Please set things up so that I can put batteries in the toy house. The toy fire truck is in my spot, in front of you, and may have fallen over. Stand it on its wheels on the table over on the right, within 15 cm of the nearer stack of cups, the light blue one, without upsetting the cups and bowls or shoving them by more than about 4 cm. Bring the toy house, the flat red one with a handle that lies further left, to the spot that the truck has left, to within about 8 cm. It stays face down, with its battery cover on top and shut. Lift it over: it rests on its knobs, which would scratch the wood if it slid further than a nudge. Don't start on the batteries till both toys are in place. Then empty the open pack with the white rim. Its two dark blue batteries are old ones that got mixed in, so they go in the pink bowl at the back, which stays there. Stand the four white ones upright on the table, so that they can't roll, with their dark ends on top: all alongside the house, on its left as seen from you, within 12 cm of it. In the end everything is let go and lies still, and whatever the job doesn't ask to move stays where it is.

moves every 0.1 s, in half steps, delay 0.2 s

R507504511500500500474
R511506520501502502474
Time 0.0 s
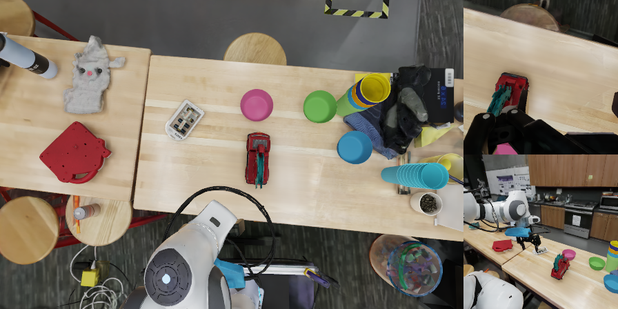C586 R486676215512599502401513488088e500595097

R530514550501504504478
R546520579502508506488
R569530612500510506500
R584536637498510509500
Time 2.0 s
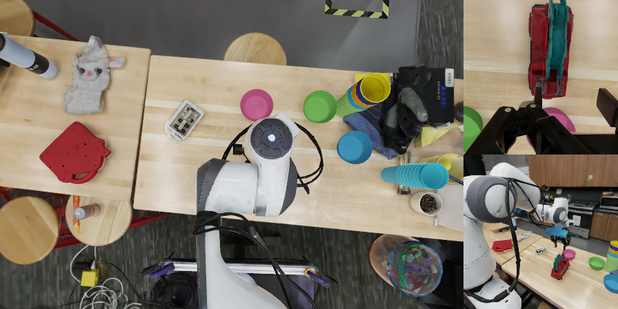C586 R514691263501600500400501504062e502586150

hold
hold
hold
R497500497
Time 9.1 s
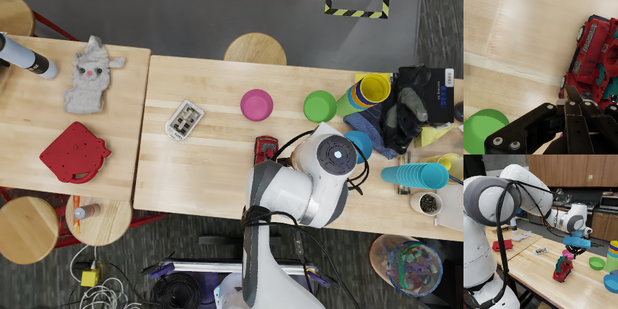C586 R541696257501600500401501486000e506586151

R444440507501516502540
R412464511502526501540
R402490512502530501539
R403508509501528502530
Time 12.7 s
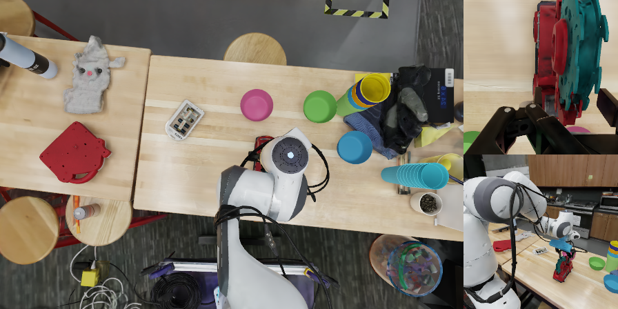C586 R524708259500600501401500511063e504587155

R506506509
R504506507
R504504507
R502502508
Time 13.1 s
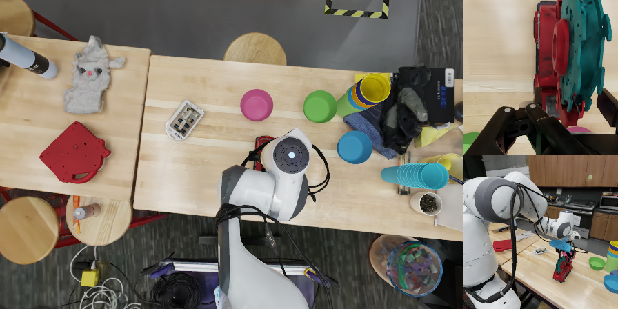C586 R524709259500600501401500513063e504587155

R502500508
R502500506
R501498502
hold
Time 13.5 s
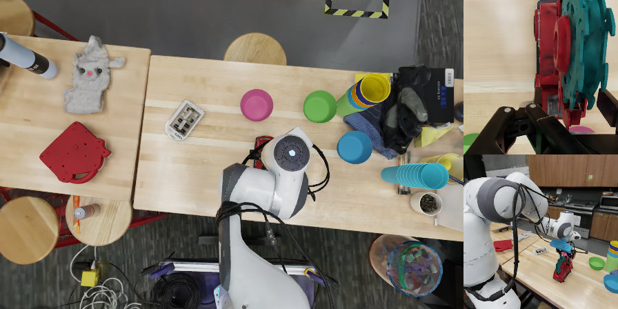C586 R524709260500600501401500514063e504587156

hold
R499498496
R499498496
R499498496
R499498496
R499498496
R499498496
R499498496
R499498496
R499498496
R499498496
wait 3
R499498498499500498460
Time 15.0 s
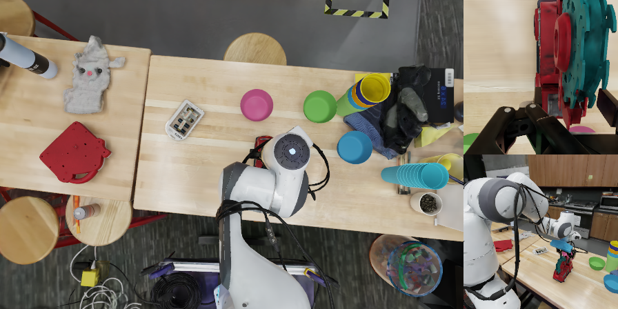C586 R524709260500600501401500514063e504587157

R499498498499500498460
R499500498501500498460
R500500500501500498460
R500502500499500498462
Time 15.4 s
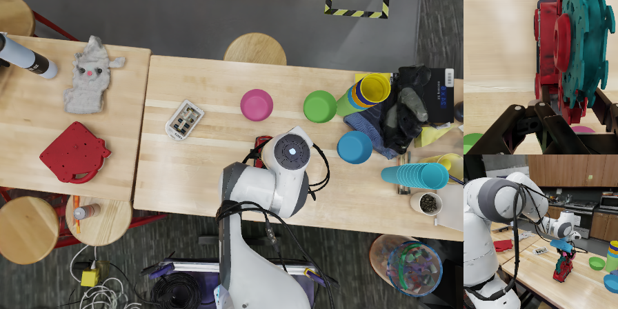C586 R524709260500600501401500514043e504587157

R499502498500500500470
R499502498500500500470
R499502498500500500470
hold
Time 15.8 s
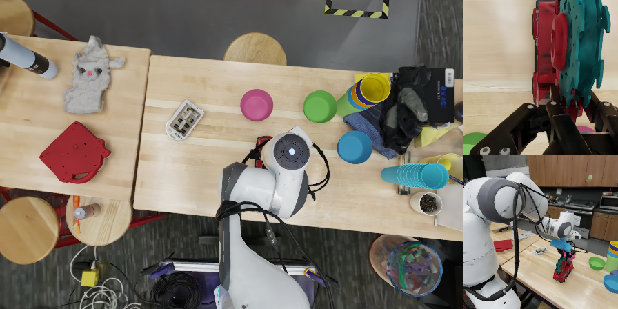C586 R524709260500600501401500514030e504587156

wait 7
R499494498
R499484498
R502462499
R502440499500498500490
R531426492502488499490
R558420486502476499490
R601434475502460499490
R633452464502448501490
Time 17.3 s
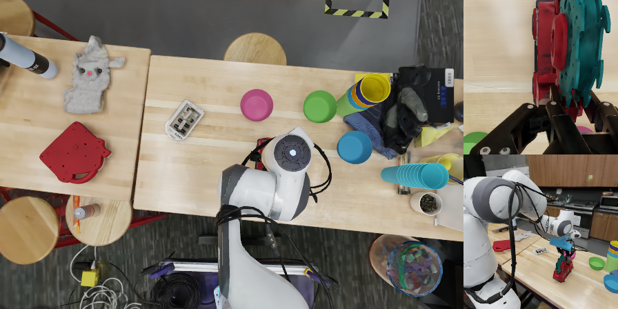C586 R525705258501600500401501511030e504586153

R656468456502440501490
R665478452501434502490
R665480452500432500490
R663480452500430500490
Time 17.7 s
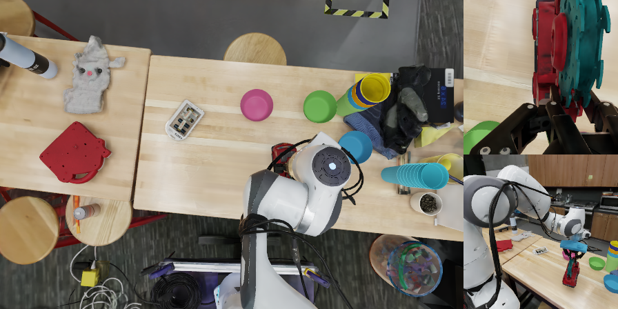C586 R543700251501600500401501488030e506586148

R663478458502430499490
R668480461502430499490
R671482465500430500490
R673484466500430500490
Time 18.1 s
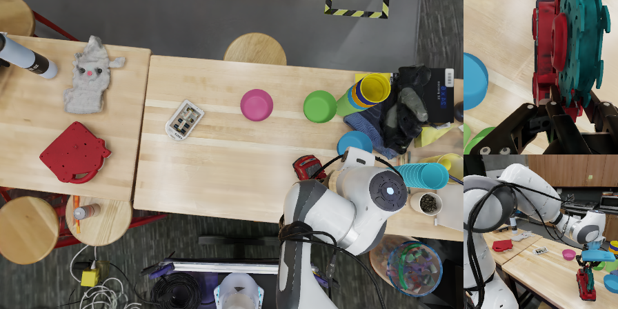C586 R566700241500600501410501456030e510586148

R668486471501432502490
R663488475501434502490
R643496485501442502490
R626504491502450501490
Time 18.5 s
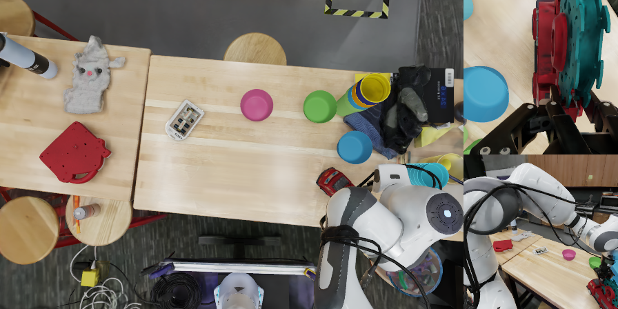C586 R590699231501600500429501429030e514587151

R590520505503464503490
R562534514503476503490
R539534523502486501490
R530530527504492499490
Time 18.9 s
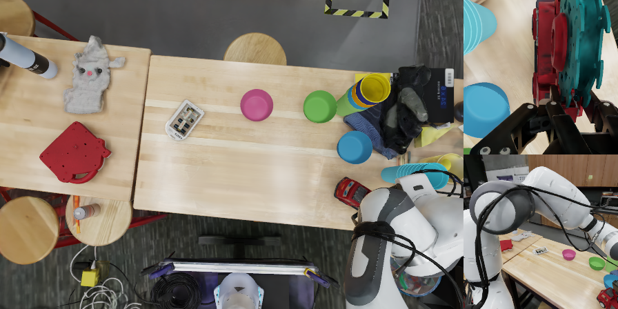C586 R605703225500600499448499415030e519590158

R529520530506494498490
R527512532508496498490
R527504530510496497490
R524502529510496497490
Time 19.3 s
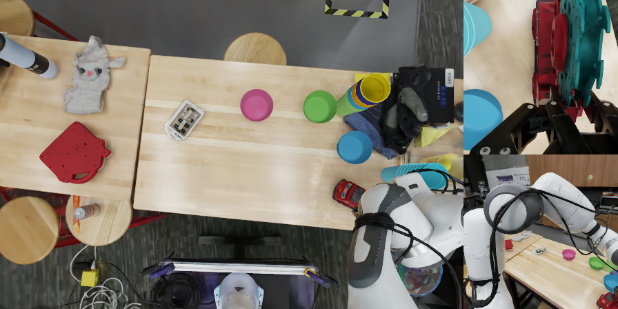C586 R606709225499600497449497414030e521591162

R524502527508496498490
R523502525508496498490
R523502525508496498490
R523502525508496498490
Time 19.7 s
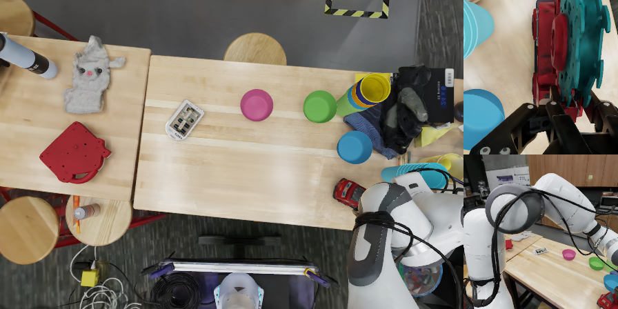C586 R606709225499600497450497414030e521592162

R523502525508498498490
R520502521506498498490
R514502515
R511502511
R506502509
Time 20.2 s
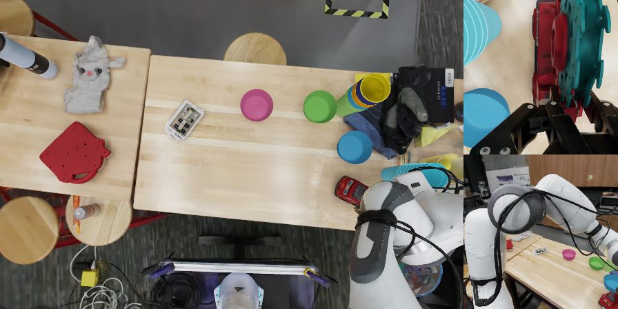C586 R608709227499600500451500413030e522592163

R503502505
hold
hold
hold
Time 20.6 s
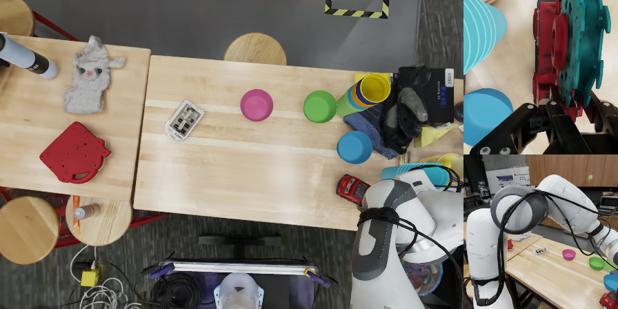C586 R609709229499600501451500413030e522593164

hold
R500502500500500500530
R500502500500500500530
R500502500500500500530
R497500497498500501521
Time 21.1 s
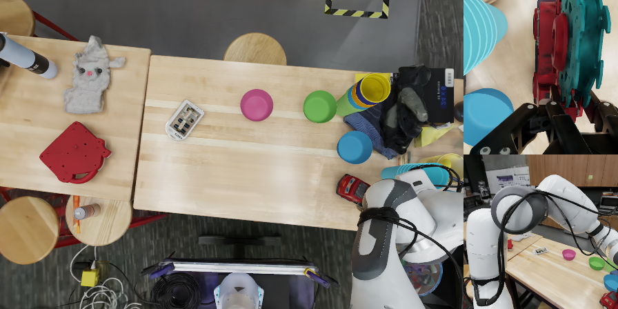C586 R609709229500600501451501413039e523593164

R497496497500500500512
R497494497
R497494497
R497494497
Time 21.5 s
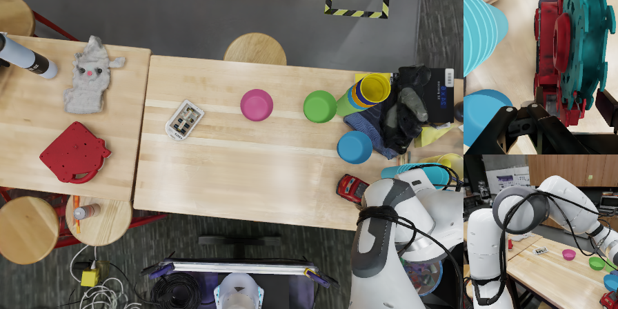C586 R609710229500600501451501413060e523593165

R497494497
R497494497
R497494497
R497496497
R497498497
R497488495
R497476495
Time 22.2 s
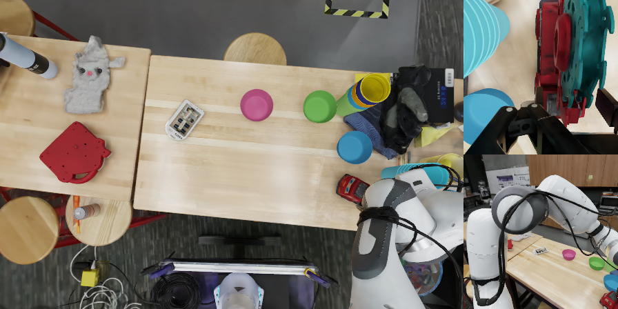C586 R610709229500600502451501413060e522593164

R497440495
R496406493
R481366493497500503468
R467340494497500503468
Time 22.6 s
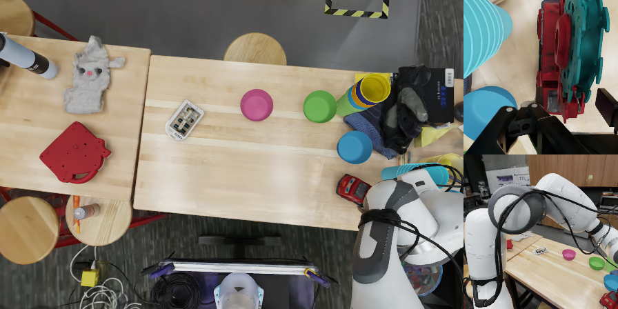C586 R609704229501600502452502412060e521591161

R414378496496498501471
R364428501496494501482
R321482504494492502492
R300516502494490502500
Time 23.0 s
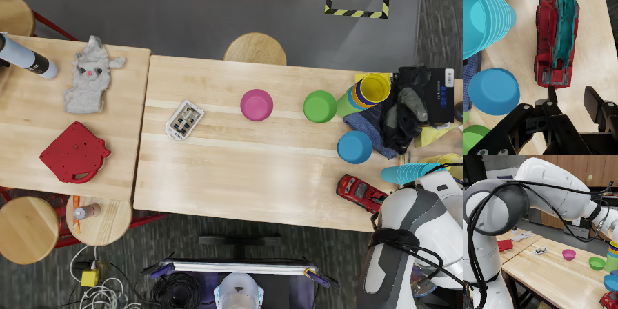C586 R605685229500600503454503411032e516588152

R296528497496488501500
R301528493498488499500
R308524494501490498500
R310524495503490497500
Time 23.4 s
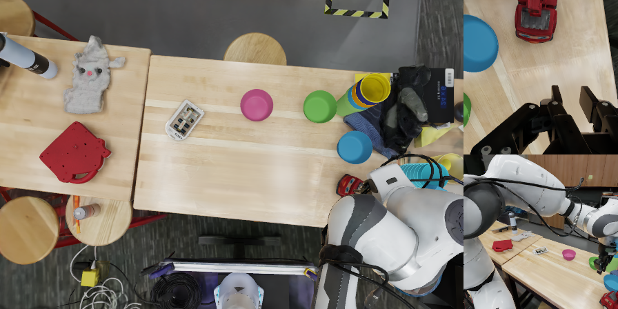C586 R577685231498600500460499408028e508585140

R313524496503490497500
R315524496503490495500
R315524498503490495500
R316524500503490497500
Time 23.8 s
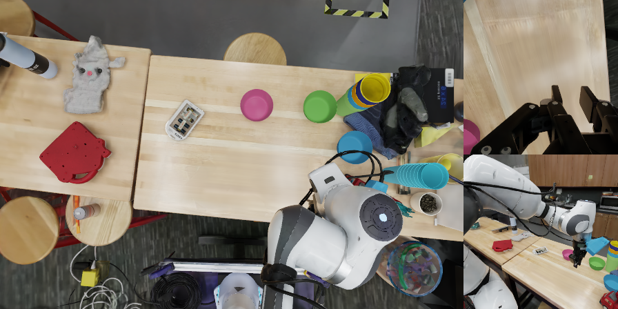C586 R545689232499600499468499405028e502585128

R315522504504490499500
R313522507504492501500
R313522507502492501500
R314522508502492501500
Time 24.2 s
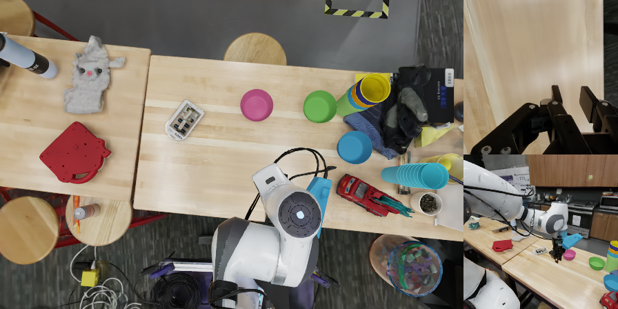C586 R521691232501600499475500403028e499586121

R312524509503492503500
R312524511503492503500
R311526511501490504500
R310528516499490502500
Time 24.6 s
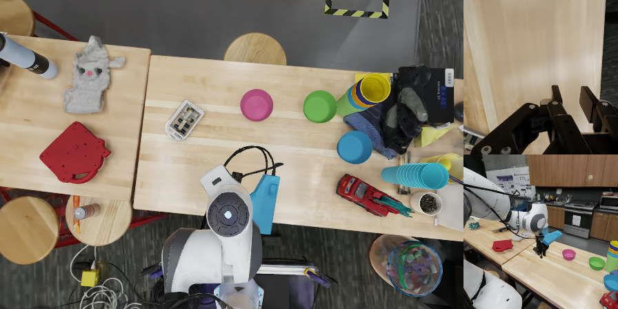C586 R493694232501600501481501402028e499587120

R308530518497490503500
R303528524497492503500
R300528527497492505500
R296528528495492505500
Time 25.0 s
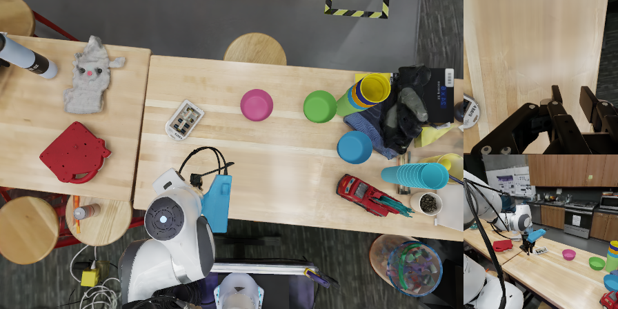C586 R463697232502600503490503401028e497586126

R294530526495490505500
R294530526493490504500
R294532528494490502500
R295534530494490502500
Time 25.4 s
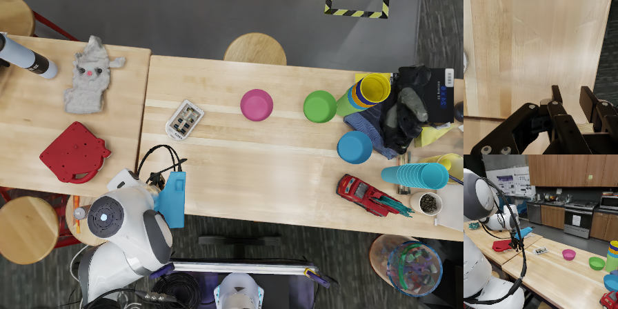C586 R435700232501600503497503400028e492586139

R293536531494490502500
R290536529494492502500
R292538527494492502500
R291538525494492500500
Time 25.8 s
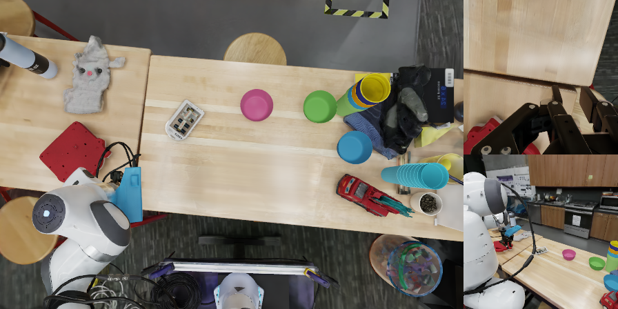C586 R408702234500600504504504400028e485589155

R297538523491492498500
R299538523491492496500
R322546523493494496500
R340556522493494496500
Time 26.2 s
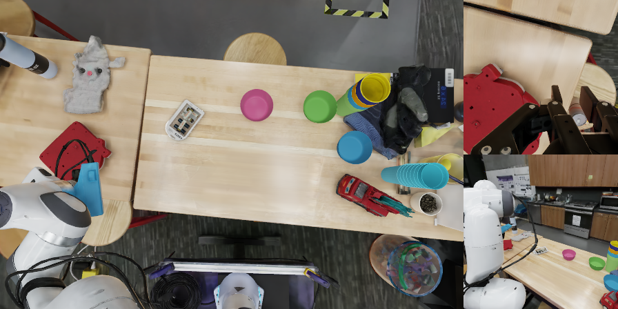C586 R379705235498600503512504401028e475597171

R390570521494498493500
R429580521496502493500
R464572520496504493500
R483560515498504492500
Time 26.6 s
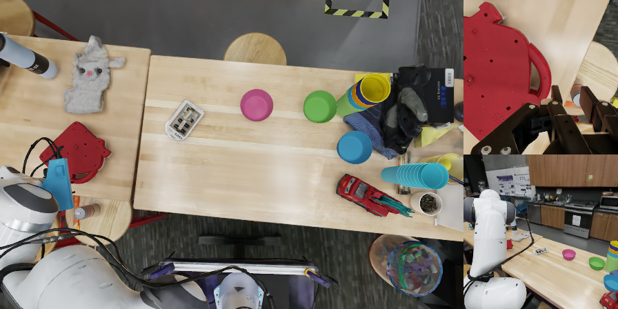C586 R362709236497600501516502401028e465607181

R491540513500504494500
R492526508500504494500
R493518506501504496500
R493516506501504496500
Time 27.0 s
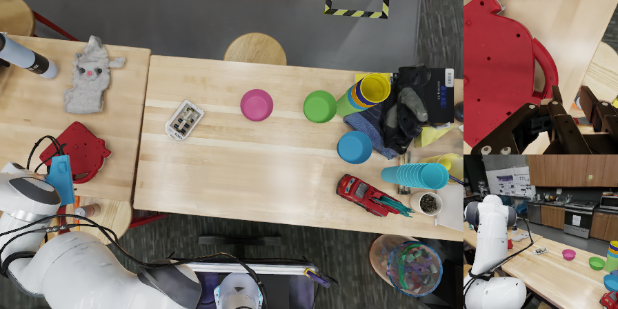C586 R359716238498600500516500401028e461612185

R495518503500504494500
R497518503500504494500
R497518503500504494500
R499514502
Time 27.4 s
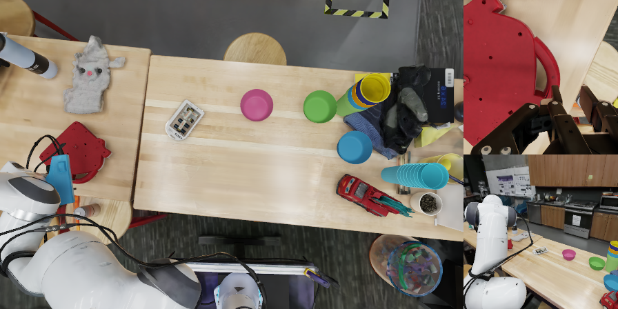C586 R359716238498600500516500401028e461613185

R499508502
hold
R502496501
R502494499
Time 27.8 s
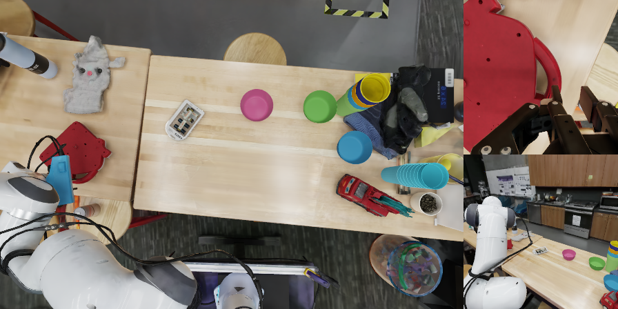C586 R358719238501600500514500401028e459615185

R502496499
R503498497
R503498497
R503498497
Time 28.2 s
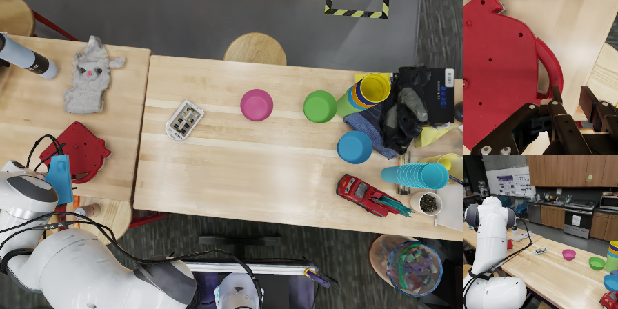C586 R358718239501600500514500401028e458615186

R503498497
R503498497
R503498497
R503498497
R503498497
R503498497
R503498497
R503498497
R503500497
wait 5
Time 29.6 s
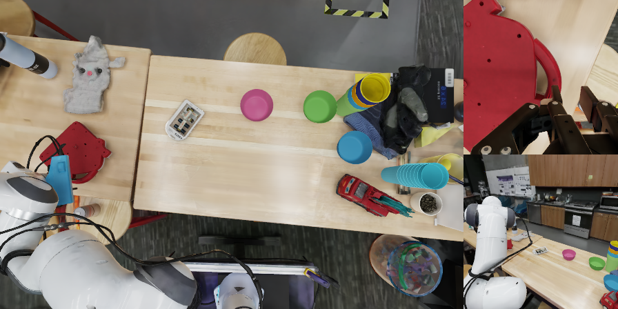C586 R359718238501600500514500401028e459615185

hold
R495512503
R489522507
R482540511
R475558515501502502500
R474562517
R472556518
R472540518
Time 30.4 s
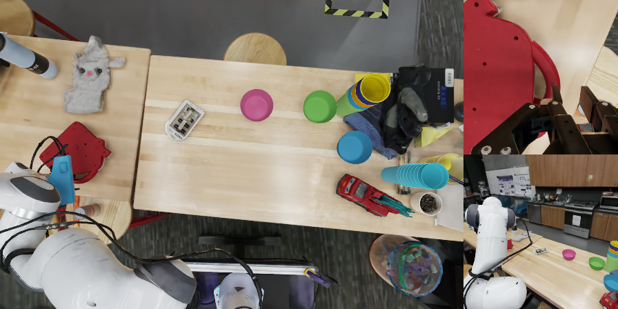C586 R359722238502600499514499401028e458616186

R473524515
R473514515
R473510515
R475510515
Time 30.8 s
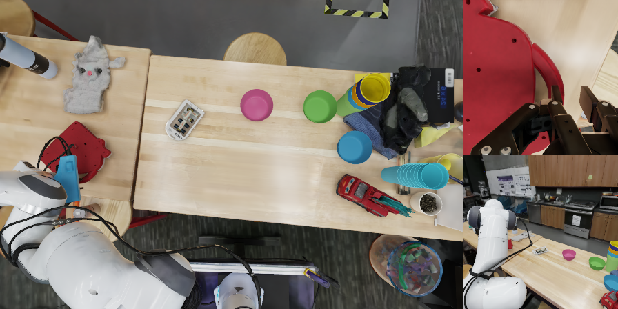C586 R359727238502600499514498401028e457618188

R475510515
R478516512
R484518509
R489522507
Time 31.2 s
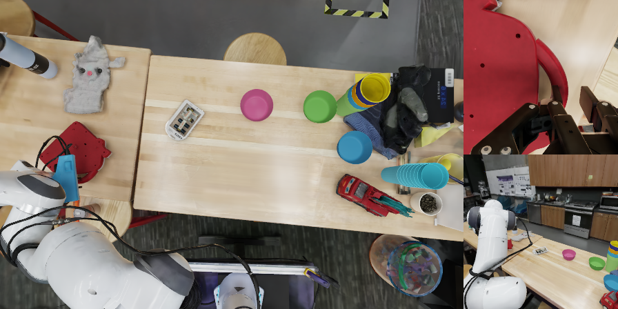C586 R357727239501600500514500401028e456619188

R495522505
R497524505
R499526502
R499524502
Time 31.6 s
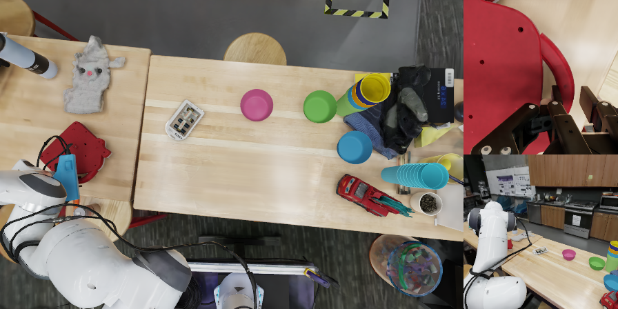C586 R356730240501600500514500401028e455622188

R500522500
R500514500
R500506500
hold
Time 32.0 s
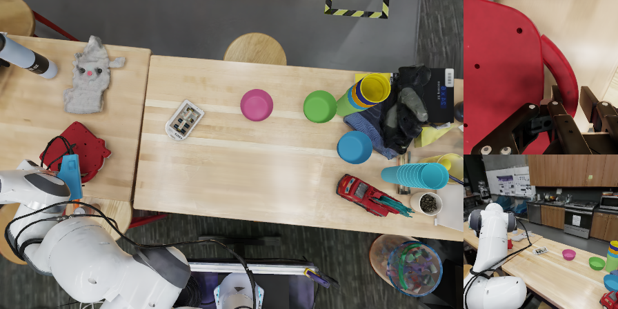C586 R356734240501600500514500401028e454623189

hold
hold
R501498502500500500472
R502498501500500500472
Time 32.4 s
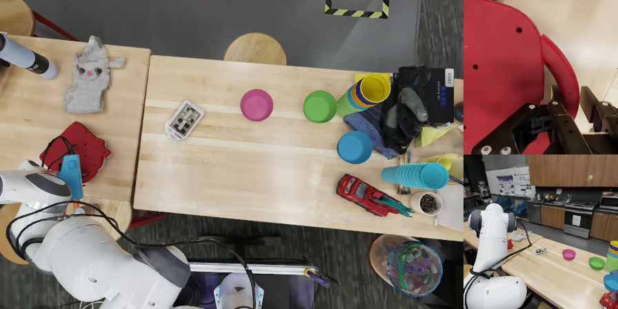C586 R356734240500600500513500401028e454623189

R502500499500500500476
R502500499500500500479
R502500499500500500479
R502500499500500500479
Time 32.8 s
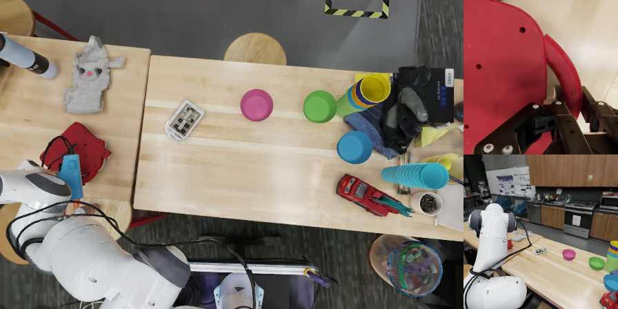C586 R355734240500600500513500401022e454623189

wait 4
R502488499
R502476499
R504438499
R506402498
R545374498500508500490
R583360494498514499490
R636390490496520499490
R676426484495524497490
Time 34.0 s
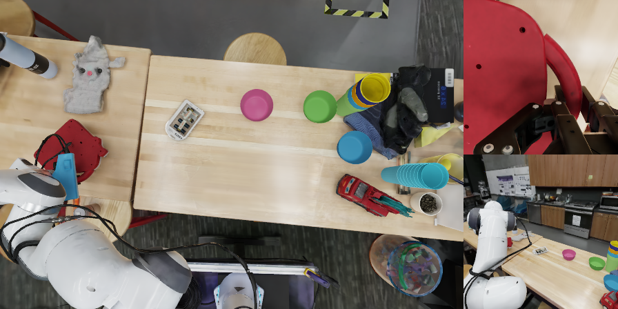C586 R357723242499600502511502401022e458617187

R699460478495526497490
R702480475498528499490
R697486472500528500490
R693484471501528502490
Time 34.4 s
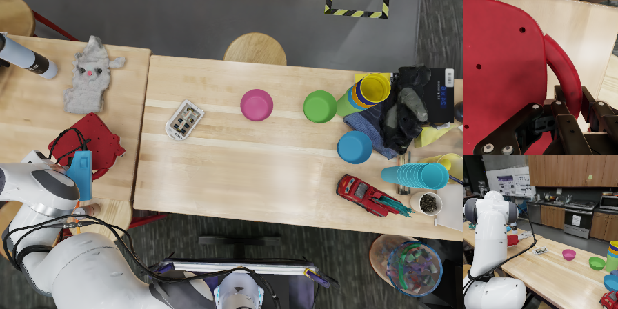C586 R381716244501600500497500400022e470604180

R691480472502526501490
R690476476503526503490
R689474478505524503490
R687476481505524503490
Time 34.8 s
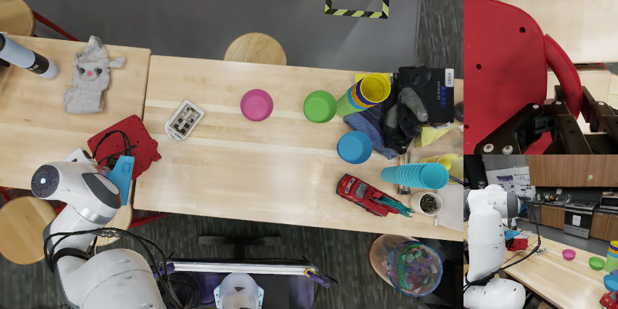C586 R405717243501600498483499401022e480596172

R684476484505524503490
R682478484505524503490
R678478485505524503490
R677480488505524503490
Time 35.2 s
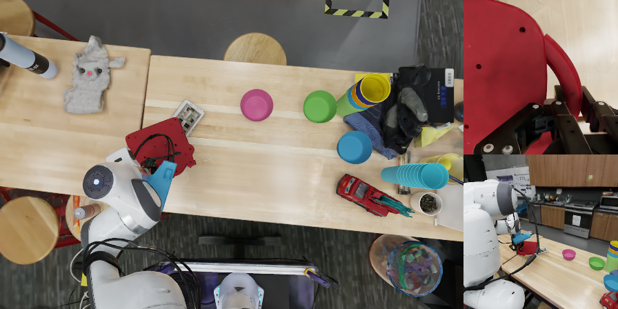C586 R436716243501600498466499406022e489589159

R673480489505524503490
R671482489505524503490
R670482492505524503490
R668482494505522503490
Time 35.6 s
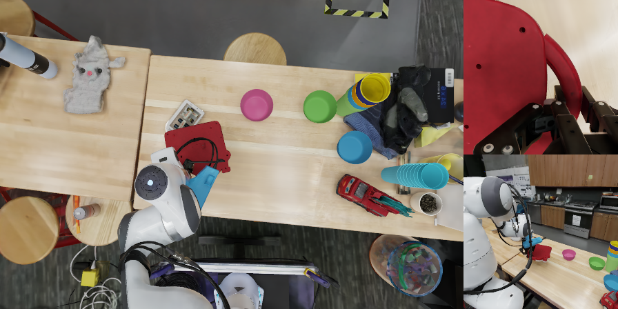C586 R460716242501600498454499411022e494586151

R666486495505522503490
R663492498505522503490
R632524498504518501490
R604556501504512501490
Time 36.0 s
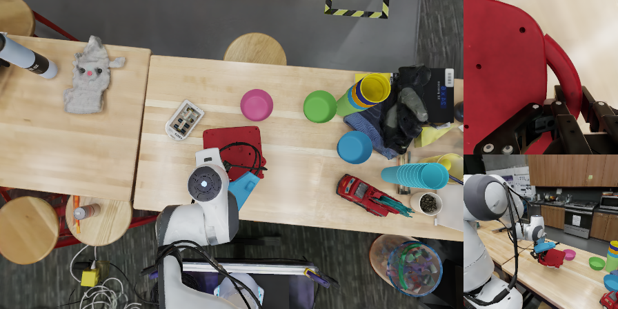C586 R486716242501600498441499419022e498585146

R558576501
R528586503
R508572508
R503554512501494498490
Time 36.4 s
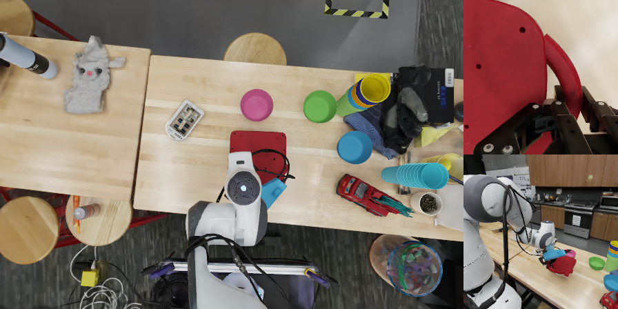C586 R502723240500600500434500425022e500586148

R504536514502494499490
R504522514
R504512514
R504508514
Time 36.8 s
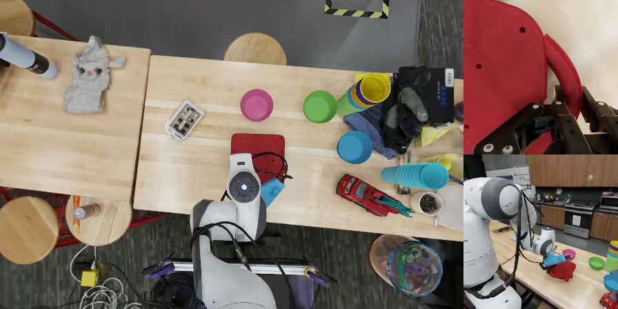C586 R502733240500600499434499425022e501587157

R503504512
R505502511
R505502509
R505500509
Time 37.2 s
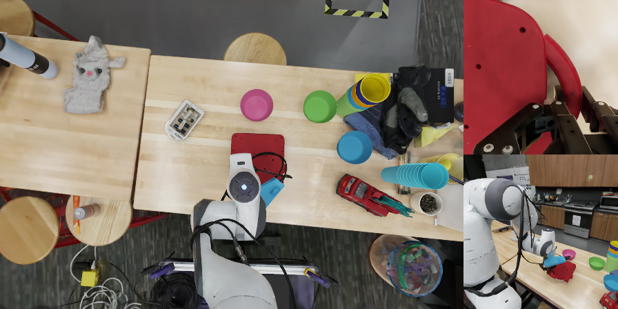C586 R502734241500600500434500425022e501588158

R505500509
R505500509
R505500509
R502500508
R500500506
R497500505
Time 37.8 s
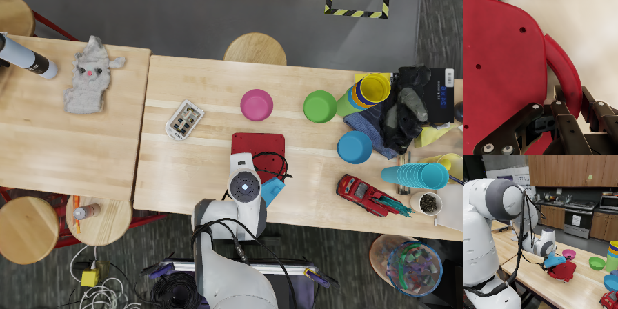C586 R503734241500600500435500424022e501588159

R497500503
hold
hold
hold
